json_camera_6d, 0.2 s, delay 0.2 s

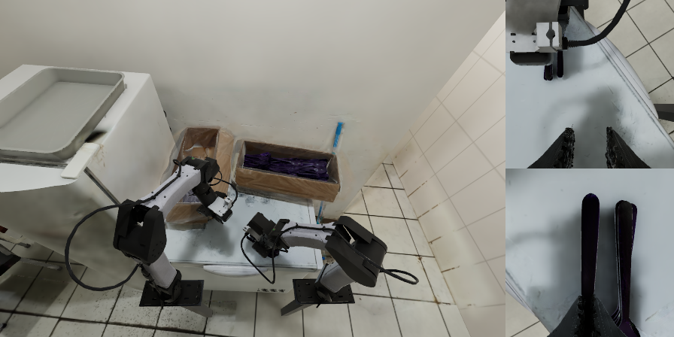R 30 318 871, -25 47 85, 60 -61 52, 6. L -110 186 776, 40 79 47, -61 61 -50, 23. Camera 940, 3 -62 -79
{"right": {"position": [0.030, 0.318, 0.871], "rotation": [-0.759, -0.638, 0.132, 0.602, -0.610, 0.516], "gripper": 0.006}, "left": {"position": [-0.110, 0.186, 0.776], "rotation": [0.681, 0.081, -0.728, -0.610, 0.612, -0.503], "gripper": 0.023}}

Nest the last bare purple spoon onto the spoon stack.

{"right": {"position": [0.042, 0.309, 0.880], "rotation": [-0.769, -0.627, 0.124, 0.588, -0.618, 0.522], "gripper": 0.000}, "left": {"position": [-0.110, 0.186, 0.777], "rotation": [0.681, 0.079, -0.728, -0.609, 0.612, -0.504], "gripper": 0.024}}
